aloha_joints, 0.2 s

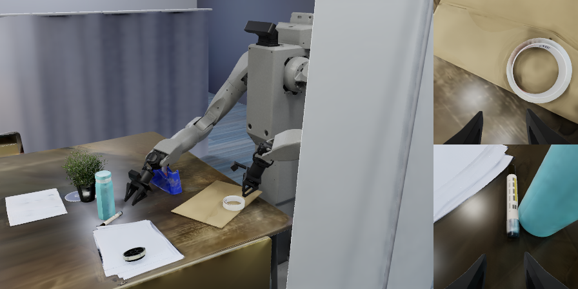R joints -31 -21 41 73 -26 -36 -2, 766 -79 51, 74 27 -62, 46 -87 18, 36. L joints 51 76 -89 -131 82 40 -25, 374 207 99, 31 -27 -91, -65 -76 1, 41. Torso joints -312. Base. Head 0 58. Camera 1380 1456 895, -53 -77 -34, -82 57 0
[0.893, 1.330, -1.562, -2.283, 1.427, 0.705, -0.439, 0.46, -0.537, -0.374, 0.719, 1.283, -0.451, -0.627, -0.036, 0.40, -0.312, 0.000, 0.000, 0.000, 0.000, 1.017]

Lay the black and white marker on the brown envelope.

[0.898, 1.349, -1.559, -2.295, 1.427, 0.709, -0.426, 0.46, -0.538, -0.376, 0.719, 1.283, -0.451, -0.626, -0.038, 0.39, -0.312, 0.000, 0.000, 0.000, 0.000, 1.019]
